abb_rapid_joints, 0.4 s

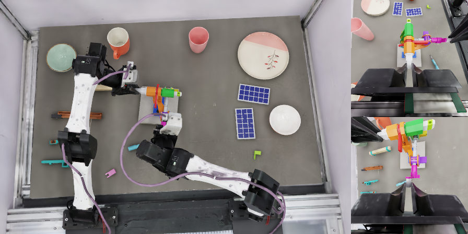R joints 65 98 80 -39 44 65, 265 34 171, 78 7 -62, -12 -96 -26, 14. L joints -9 135 138 -91 58 87, 429 108 183, -13 -84 -53, -99 14 3, 13. Camera -14 -11 1441, 26 -1 -97, -5 -100 0
T_ROB_R: MoveAbsJ [65.1,98.4,80.3,-38.5,44.3,65.3], vmax, fine, tool0;
T_ROB_R: g_MoveTo 13.9;
T_ROB_L: MoveAbsJ [-9.3,134.7,137.9,-91.1,58.4,86.8], vmax, fine, tool0;
T_ROB_L: g_MoveTo 12.5;

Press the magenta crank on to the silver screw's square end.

T_ROB_R: MoveAbsJ [63.9,97.4,80.7,-40.2,43.2,64.3], vmax, fine, tool0;
T_ROB_R: g_MoveTo 0.0;
T_ROB_L: g_MoveTo 0.0;
